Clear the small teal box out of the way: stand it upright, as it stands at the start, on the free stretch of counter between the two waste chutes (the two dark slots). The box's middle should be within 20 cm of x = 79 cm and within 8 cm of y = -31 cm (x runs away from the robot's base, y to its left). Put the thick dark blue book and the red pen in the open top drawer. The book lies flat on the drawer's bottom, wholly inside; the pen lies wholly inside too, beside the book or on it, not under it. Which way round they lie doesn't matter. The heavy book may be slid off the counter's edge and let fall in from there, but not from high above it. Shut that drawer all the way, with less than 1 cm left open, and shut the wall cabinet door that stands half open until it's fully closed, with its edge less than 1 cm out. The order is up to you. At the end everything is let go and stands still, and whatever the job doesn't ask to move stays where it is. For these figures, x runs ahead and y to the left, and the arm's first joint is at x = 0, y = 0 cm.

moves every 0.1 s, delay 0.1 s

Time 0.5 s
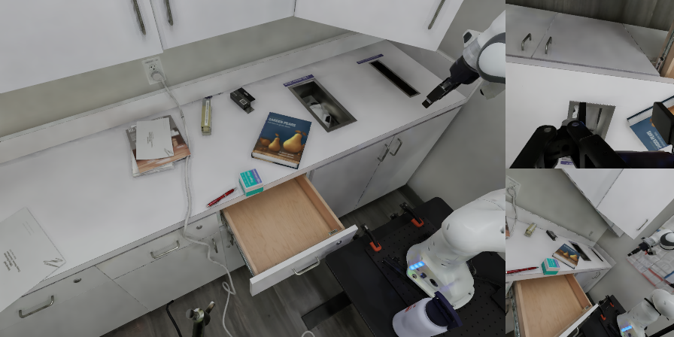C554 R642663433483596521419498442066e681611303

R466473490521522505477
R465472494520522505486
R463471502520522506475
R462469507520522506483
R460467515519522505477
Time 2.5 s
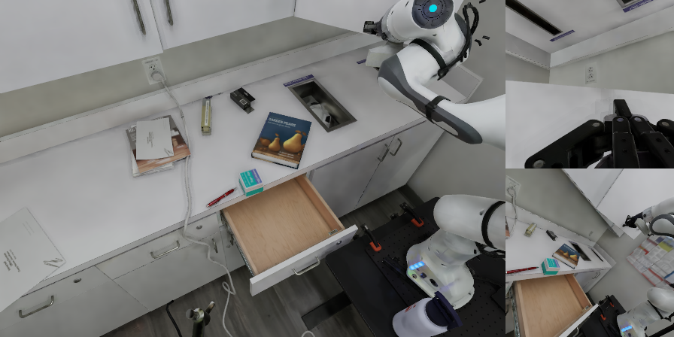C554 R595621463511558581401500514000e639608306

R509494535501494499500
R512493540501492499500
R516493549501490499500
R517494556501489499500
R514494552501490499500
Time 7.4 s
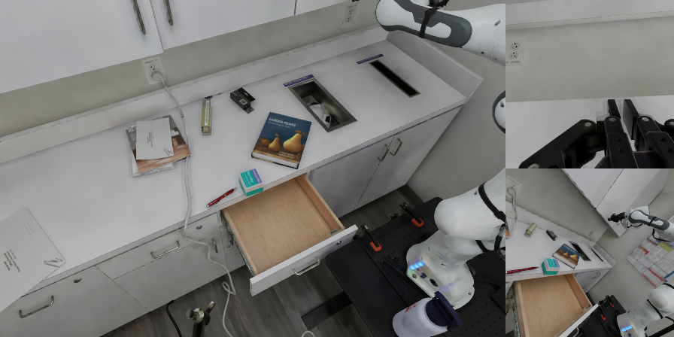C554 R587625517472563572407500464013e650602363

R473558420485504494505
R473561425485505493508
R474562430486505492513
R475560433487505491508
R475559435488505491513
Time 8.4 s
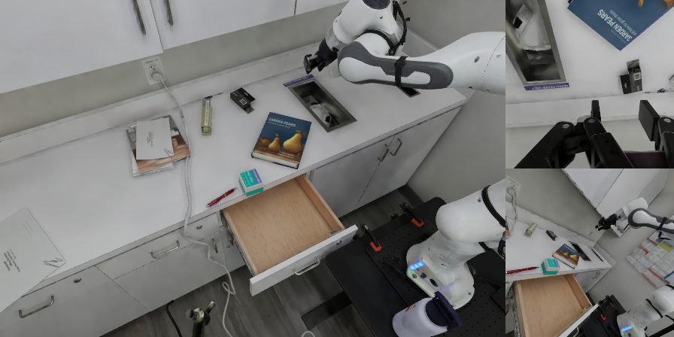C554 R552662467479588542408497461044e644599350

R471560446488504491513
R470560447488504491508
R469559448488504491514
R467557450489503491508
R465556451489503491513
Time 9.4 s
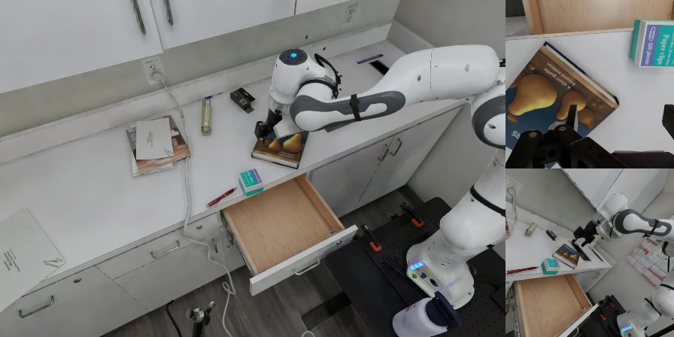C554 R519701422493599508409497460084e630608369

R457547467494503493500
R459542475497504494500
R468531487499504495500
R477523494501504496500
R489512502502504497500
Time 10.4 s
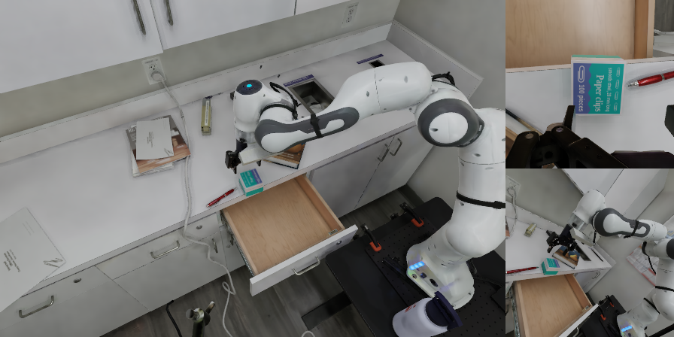C554 R498720407497600496408496460087e613624380

R509499504504503497500
R507499502503502498500
R506498501
R505498500
R504498500
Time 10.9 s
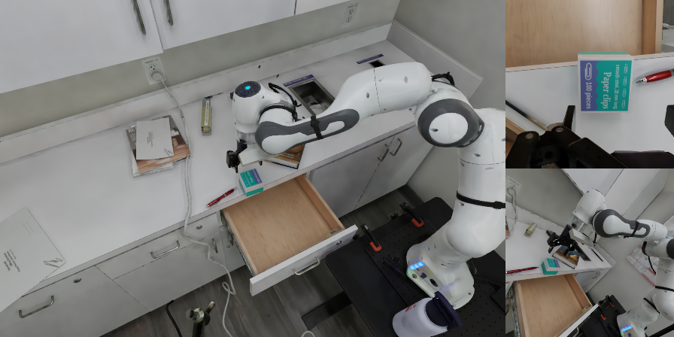C554 R500720408500600499407499462087e613623380

R504498500
R504499499
R503500499
R502501499
hold
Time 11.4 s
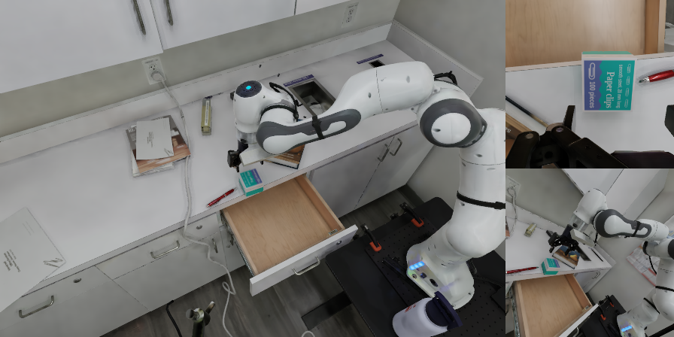C554 R501719408500600500407500462087e613623379

hold
R498500500
R498500500
R498500500
R498500500
R498500500
R498500500
R498515499
R499530499
R500538498
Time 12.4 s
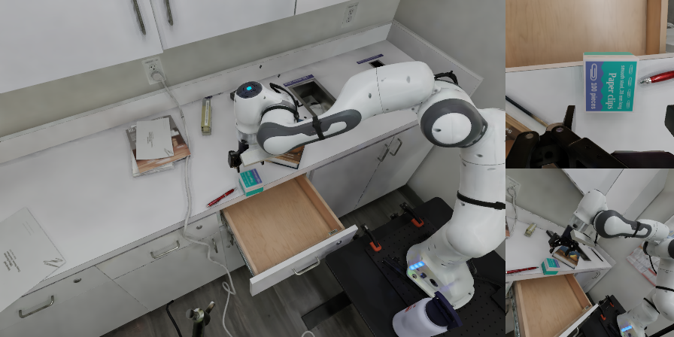C554 R501720408500600501407500462087e613623379

R499547498
R497551498
R495543498
R494536499
R494528500
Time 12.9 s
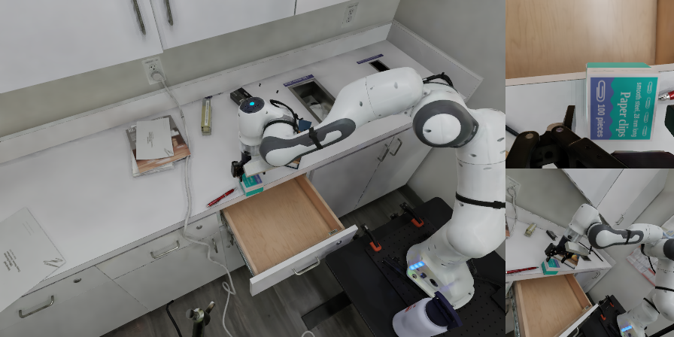C554 R503736408500600499407500462087e611626381

R494521500
R494518500
R494515500
R494513500
R494510500501499500460
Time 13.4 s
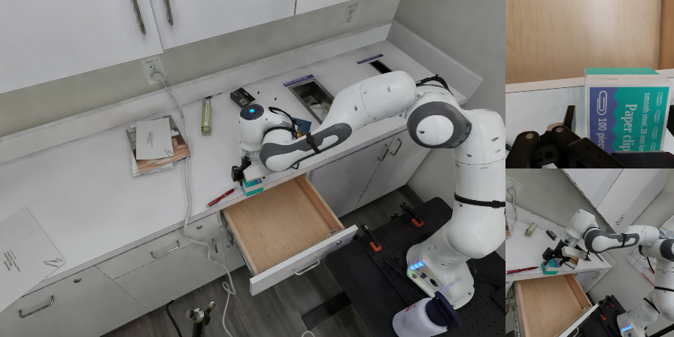C554 R503741408500600499407500462087e610628382

R494508501501499500460
R494507501501499500460
R494507501501499500460
R494507501501499500460
R495507501501499500460
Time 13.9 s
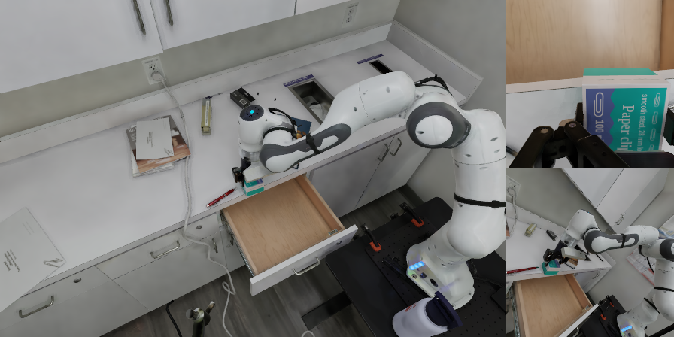C554 R503741408500600499408500462070e610628382

R495507501501500500460
R495507500
R496507500
R497507499
R498507499
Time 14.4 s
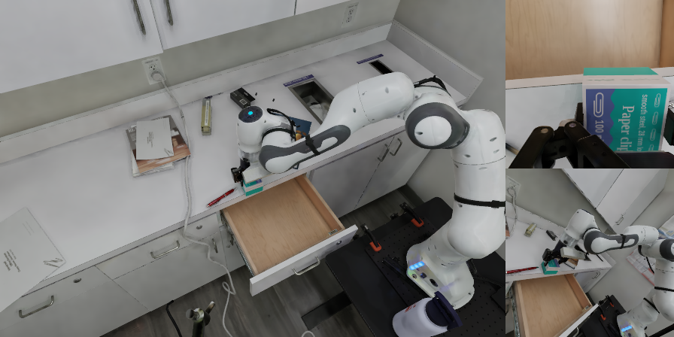C554 R502741408500600501408500461070e609628382

R499491499
R499475499
R499459499
R501443498
R505449496
R508459493
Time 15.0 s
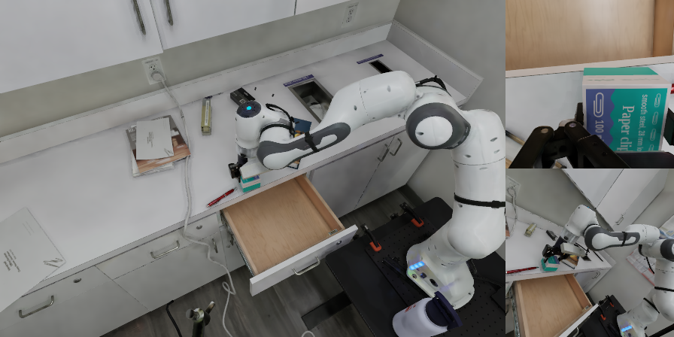C554 R499733410498600502407499463070e609627382

R510473492497499498490
R511482491497499498490
R511486492497498498490
R510486494497498498490
R508489496
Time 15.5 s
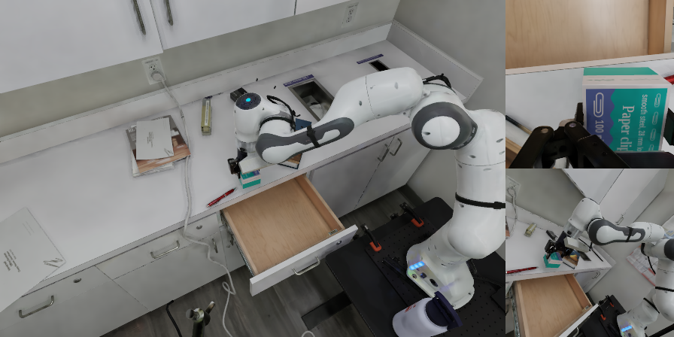C554 R500729409499600501407500462070e610625380

R506493498
R503498499
R502502500
R502504500
R500503500
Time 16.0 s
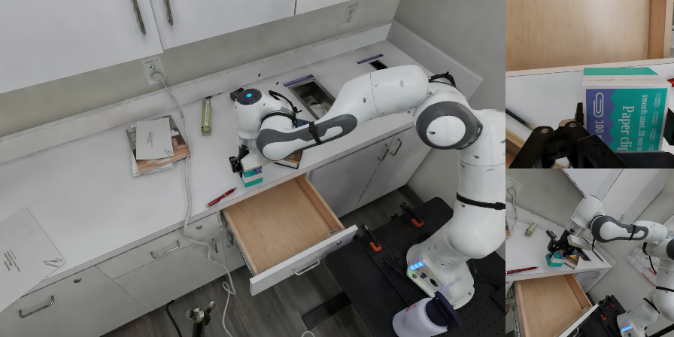C554 R501726408501600500408500461070e612623379

hold
R498500500
R497500500
R497500501
R498500501
R498500501
R498500501
R503498506
R509496511
R523491521
R535487528
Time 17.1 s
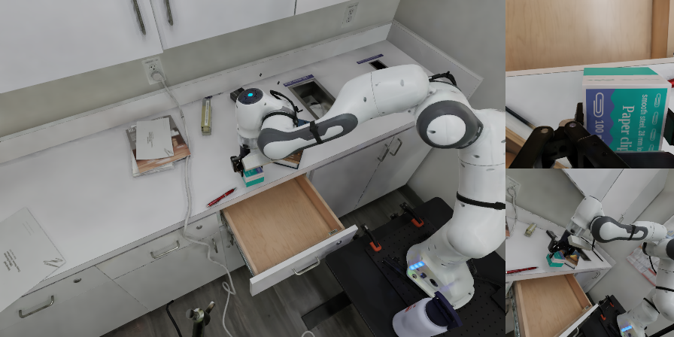C554 R503726409501600499408500461070e613623380

R550485538
R561484544
R569487548
R572491549
R574495550
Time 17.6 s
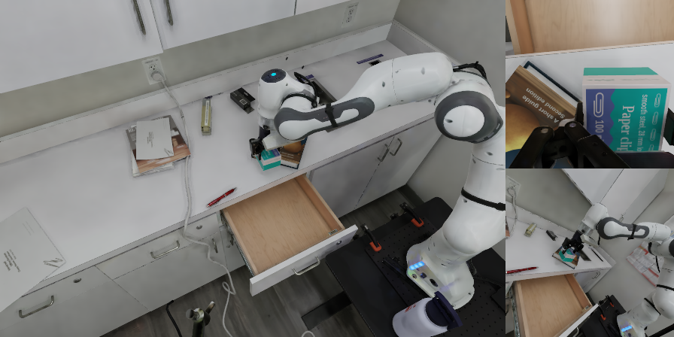C554 R520721426500600498408499462070e623617380

R573498550
R572499549
R571499549
R569498549
R568497550
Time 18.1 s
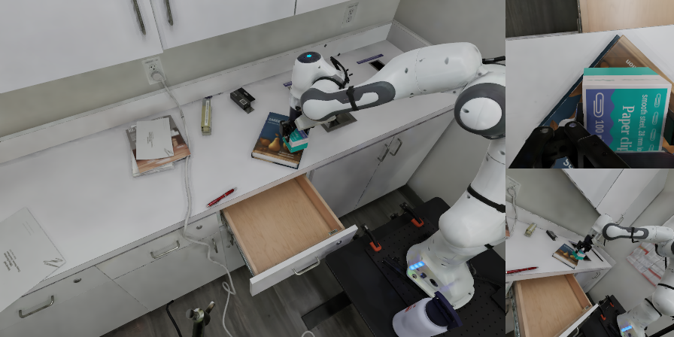C554 R547721447500600498408500462070e634611379

R567497550
R566498550
R566498551
R565499551
R564498552
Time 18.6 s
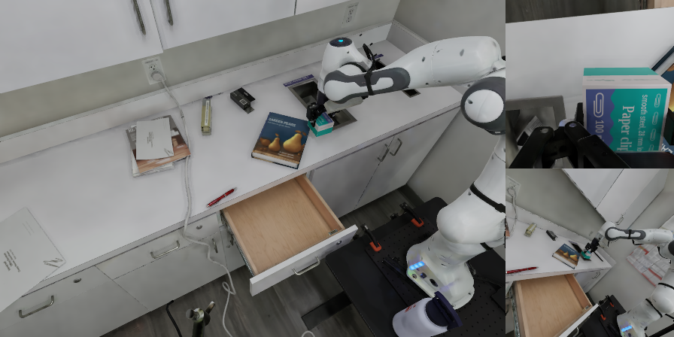C554 R574721467501600499407500462070e641610380

R562497554
R560498557
R559500558
R559503559
R559504560
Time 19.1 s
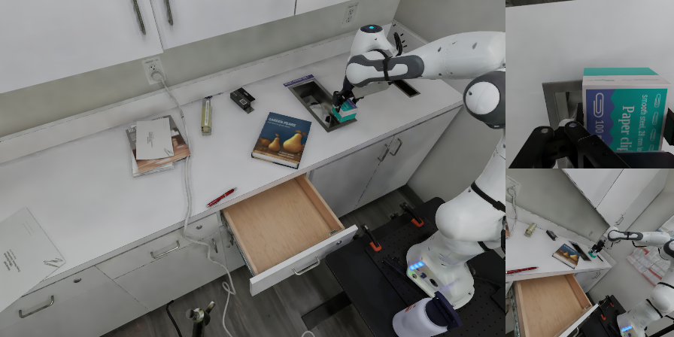C554 R601719487500600501407501462070e648612384

R559504560
R559504561
R559508561
R559512562
R551527557
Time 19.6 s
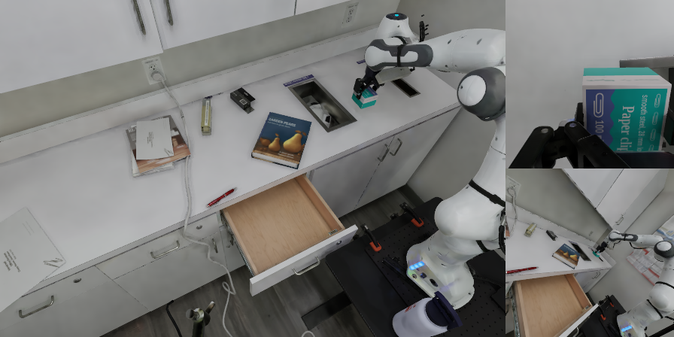C554 R626720507500600502407501462070e653619395

R544542551
R528552538
R516555528
R505545520
R500533517
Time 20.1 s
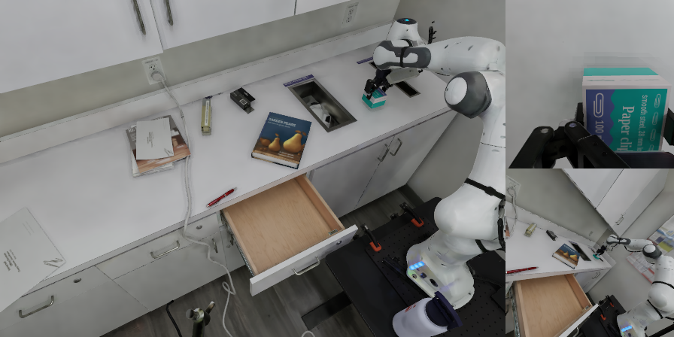C554 R642734520500600499407499462070e657631406

R498521514
R498515512
R499509511
R499507510
R499506509
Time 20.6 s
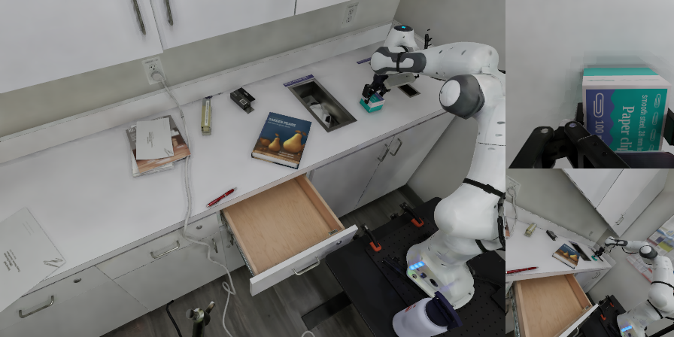C554 R642740521499600498407498462070e657636409

R499506509
R499506509
R499506508
R499506505
R499506503
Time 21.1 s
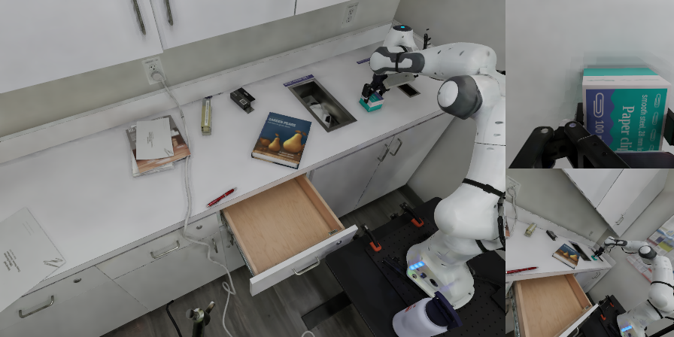C554 R641740523499600499408499462070e657637410

R500505502
R500505502
R500505501
R500505500
R500505500
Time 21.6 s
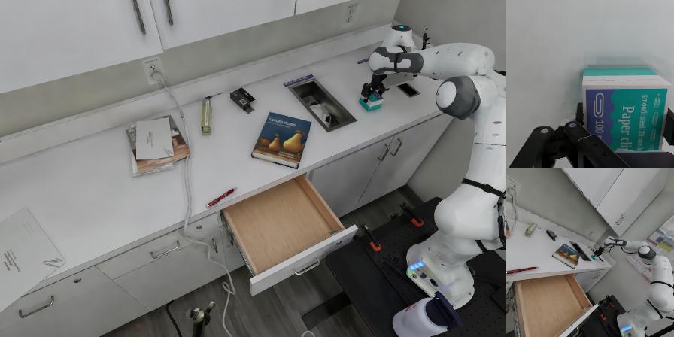C554 R641740523500600500408500461070e656638410

R500505500
R500505500
R501505499
R501505499
R501505499
R501505499500501500518
R501505499500501500518
R501505499500501500518
R501504499500501500517
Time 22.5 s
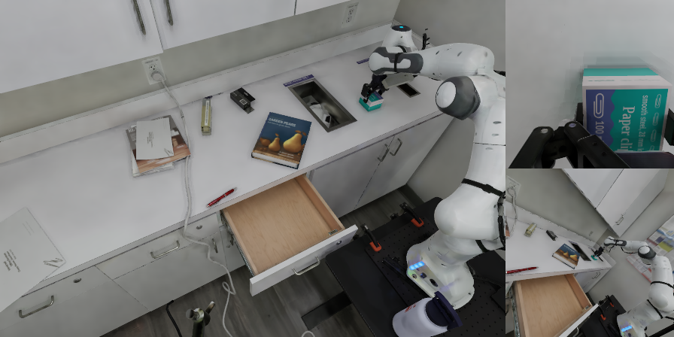C554 R641741524500600500408500461075e656638411

R500499499500501500509
R500493500
R500491500
R500492499
R499494497
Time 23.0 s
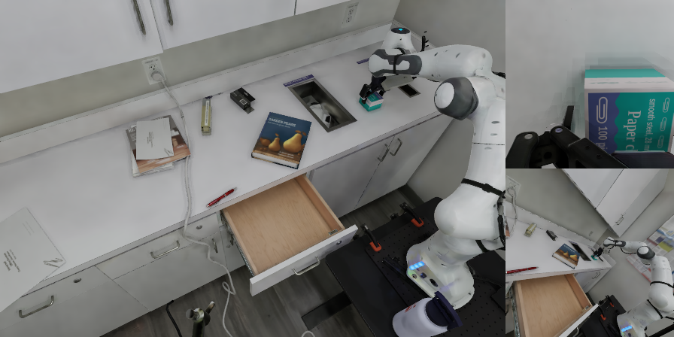C554 R641743524500600500408500461088e656639411

R499496495
R499497495
R500498494
R500491494
R501484494
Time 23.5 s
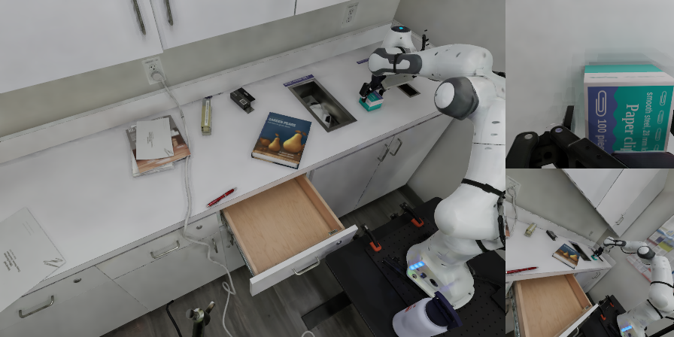C554 R641742525500600501408500462088e656638411

R500467495
R500452495
R484447484499494500500
R468447474499489501500
R448465458499483501494
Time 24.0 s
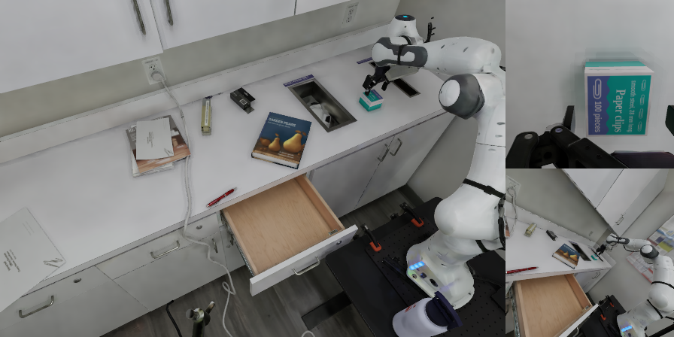C554 R639726523501600501409501460088e655632406

R437483446499478501494
R433497437499475501493
R433503436500474501500
R436504437501474501495
R437503439501474501500
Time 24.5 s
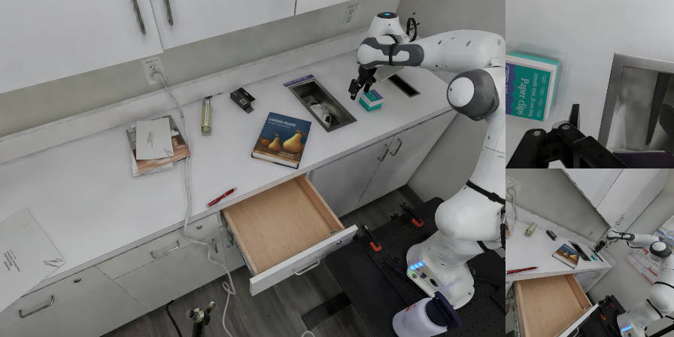C554 R615721505501600498421499439079e650621397

R438502440502473501495
R437501442502473501500
R437501443503473501494
R437501445503473502500
R437501446503473502493
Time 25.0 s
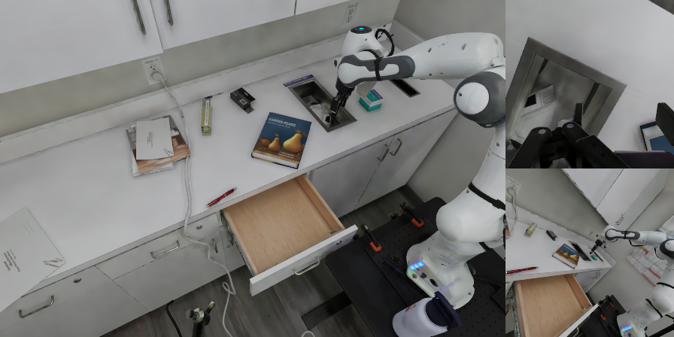C554 R589722482501600497443498418071e644614386

R437500447502473501500
R436500448502474501494
R434500450503473502500
R434501451503473502495
R434501452503473502500
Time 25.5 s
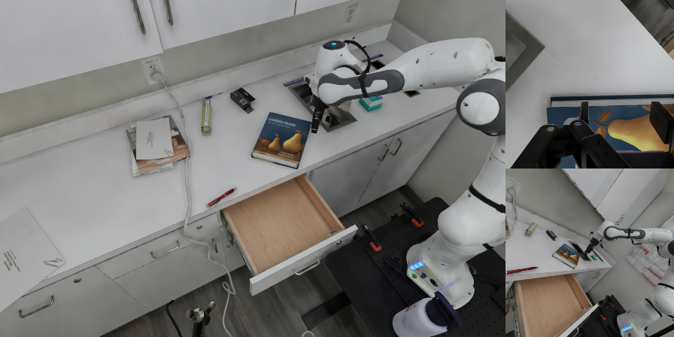C554 R563722460501600497471497404063e637611380

R434501453503473501494
R433501454503473501500
R431502455503473501494
R428504456502473502500
R425505458501473502495
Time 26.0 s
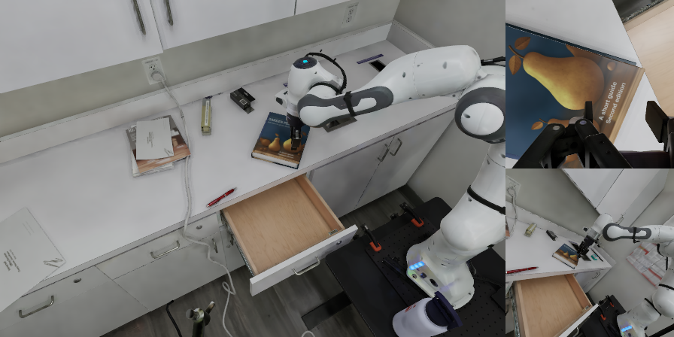C554 R537721435501600500504500400053e629611376

R424505458500473502500
R423506459500473501495
R422506458499473500500
R420507459499474500495
R418509460499475500500
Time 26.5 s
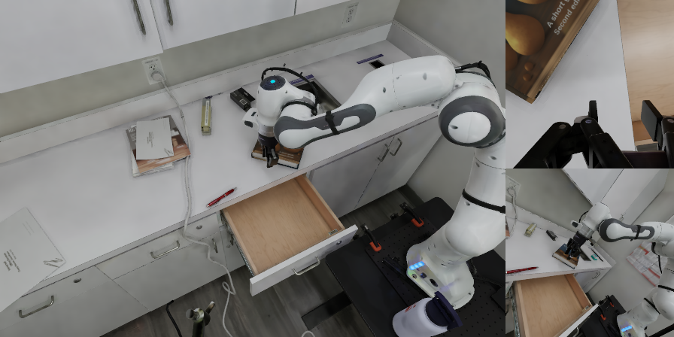C554 R512722414501600501535501406047e618617375

R417514464499476501500
R416517466499478501500
R422520473498481500500
R428521479498484500500
R441520489499488500500
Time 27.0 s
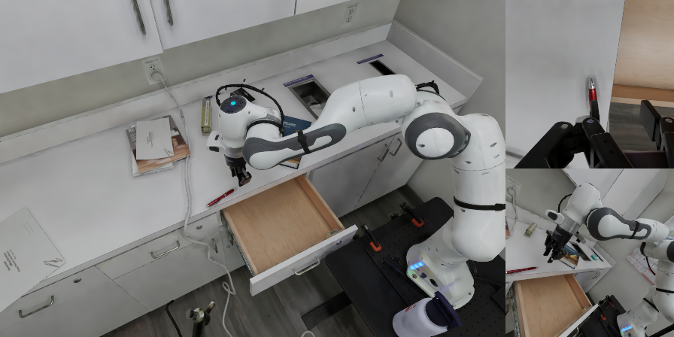C554 R489724398500600501556500417045e603629375

R452518497499491501500
R467513505500494501500
R479508510500496501500
R487505512
R491503512
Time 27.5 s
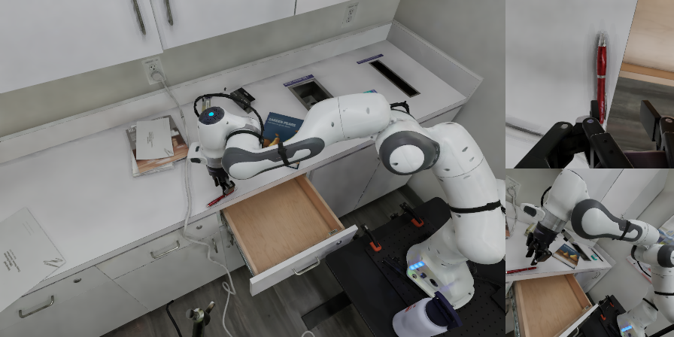C554 R476729393500600499562500422045e593641373

R493503510
R493504509
R494504507
R495503505
R496501503
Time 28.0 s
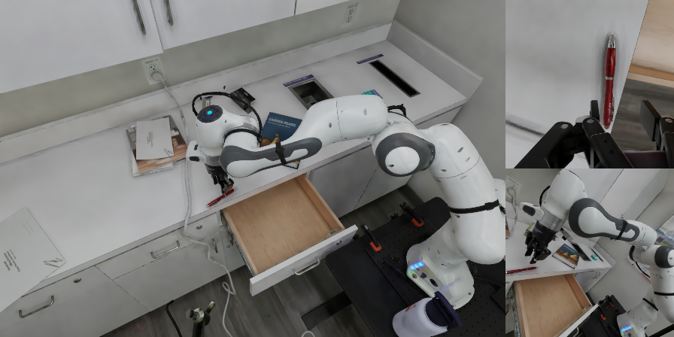C554 R475729395500600500563500423045e592643374

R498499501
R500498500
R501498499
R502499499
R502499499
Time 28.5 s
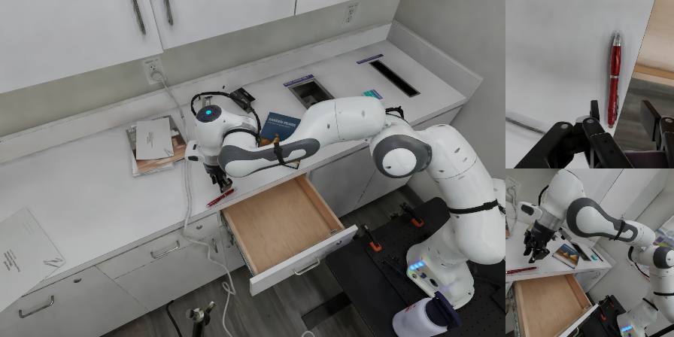C554 R474730396499600500564500423045e591645374

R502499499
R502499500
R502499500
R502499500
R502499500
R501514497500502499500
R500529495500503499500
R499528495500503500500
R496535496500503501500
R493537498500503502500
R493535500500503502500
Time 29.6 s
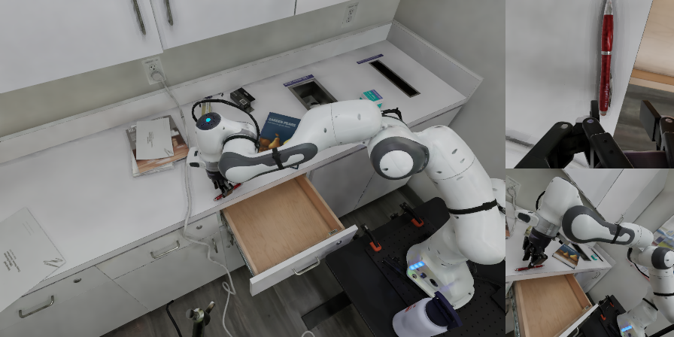C554 R475737395502600499563498423045e590647374

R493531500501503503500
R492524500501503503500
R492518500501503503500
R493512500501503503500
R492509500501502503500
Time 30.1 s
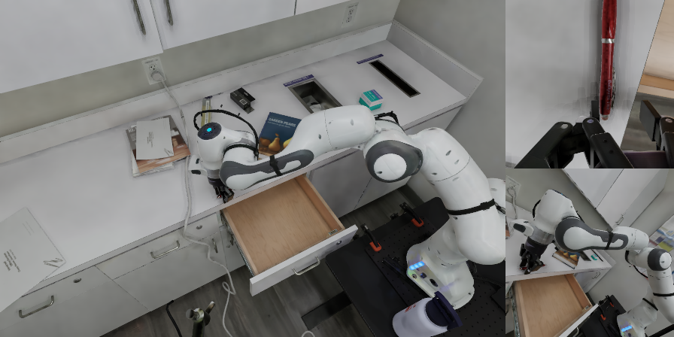C554 R476745394503600499563498422045e589650374

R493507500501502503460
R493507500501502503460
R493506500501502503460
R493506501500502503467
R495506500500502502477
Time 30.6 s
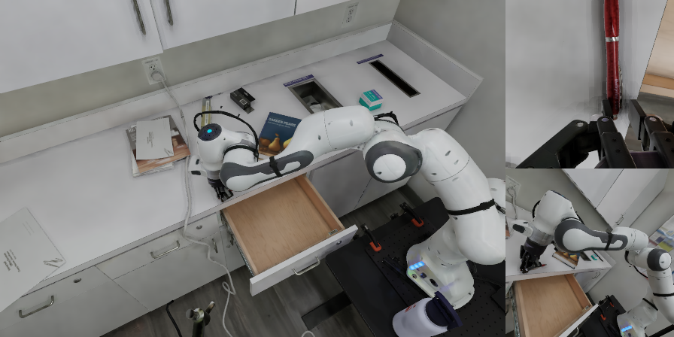C554 R475746394501600500562499422015e588650374

R497505500500502501485
R498505500500501501486
R499505500500500501486
R500505499
R501505499
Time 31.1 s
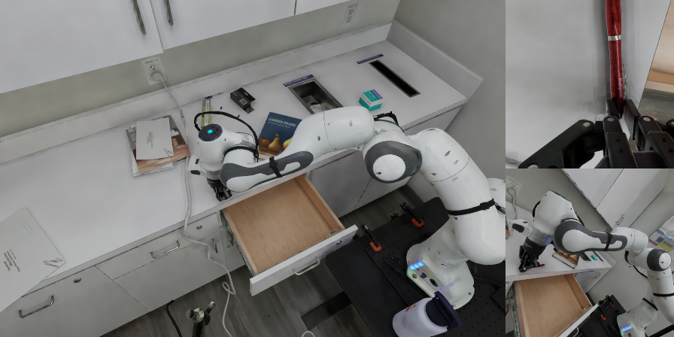C554 R473746395500600500561500421014e588650374

R501505499
R501505499
R502482499
R502460499
R502460499
R503462499
R506472496
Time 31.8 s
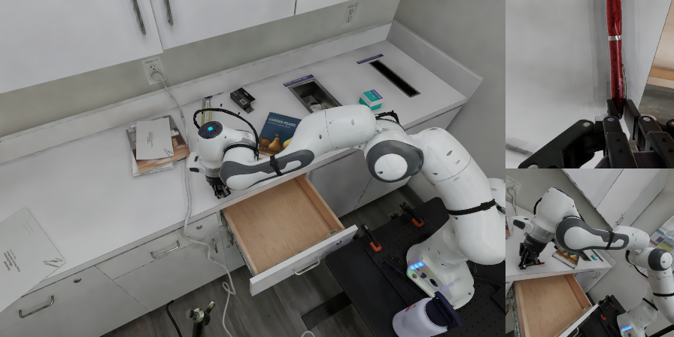C554 R472742396498600501561503421014e589649374

R507481495498500497490
R508485494497500497490
R508486495497500497490
R506486495497500497490
R504488497
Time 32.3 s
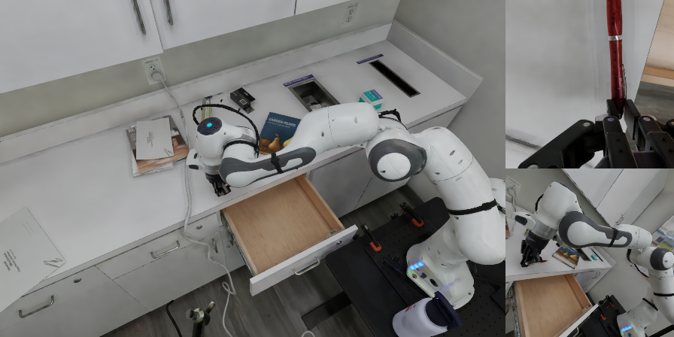C554 R473738395499600501561501421014e589647373

R502493498
hold
R500502500
R499503501
R499503501
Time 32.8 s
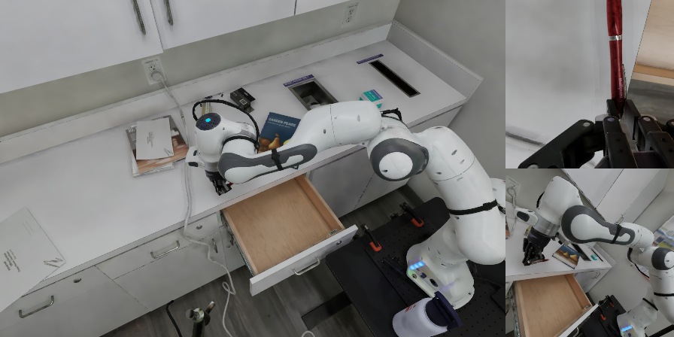C554 R474735394501600500561499421014e590646373

R499503501
R499503501
R499503501
R499503501
R499502501
R498501501
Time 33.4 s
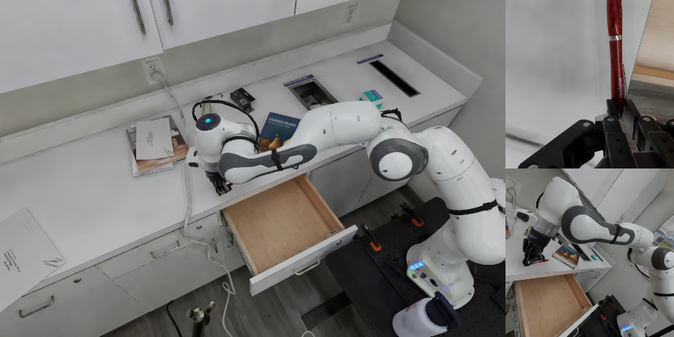C554 R474736394501600499561499421014e590646373

R498500501
R498500501
R498500501
hold
hold
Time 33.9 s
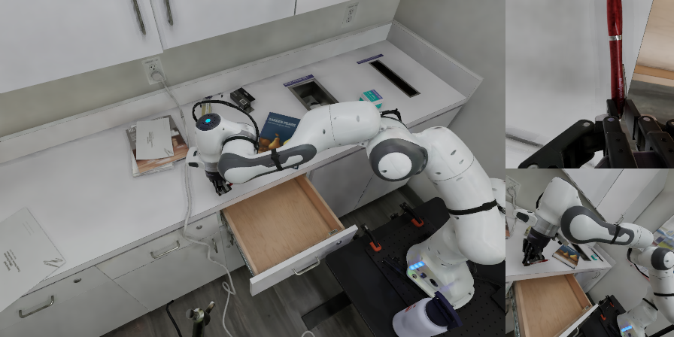C554 R474736394501600499561499421014e590647373

hold
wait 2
R509500494499508501490
R519500488498516501490
R529500483497523501490
R539498481497527501490
